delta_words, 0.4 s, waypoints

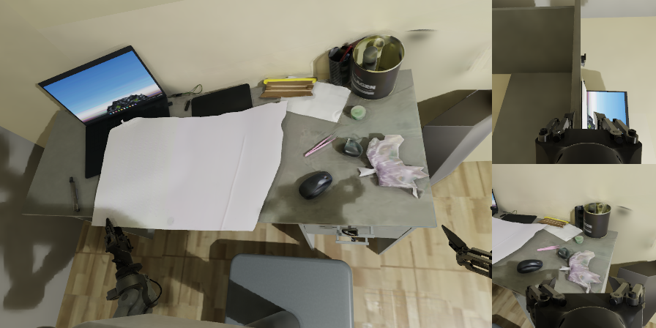R 248 616 120, -26 58 77, 95 1 32, 89. L -687 844 212, -49 0 87, -1 -100 0, 34. Camera 850, -24 89 39, 97 26 0

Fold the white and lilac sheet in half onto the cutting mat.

L left 1 away 1 tipaway 0 close 34
